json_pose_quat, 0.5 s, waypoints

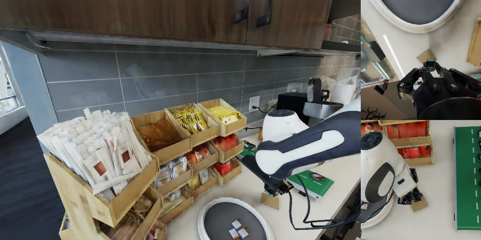R 374 -47 61, 3 -18 -98, 98 -21 7, 36. Camera 167 491 528, 81 -49 -32, -53 -85 -4
{"arm": {"position": [0.374, -0.047, 0.061], "rotation": [0.081, 0.776, 0.623, -0.047], "gripper": 0.036}}

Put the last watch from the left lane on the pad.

{"arm": {"position": [0.371, -0.048, 0.025], "rotation": [0.075, 0.792, 0.605, -0.041], "gripper": 0.000}}
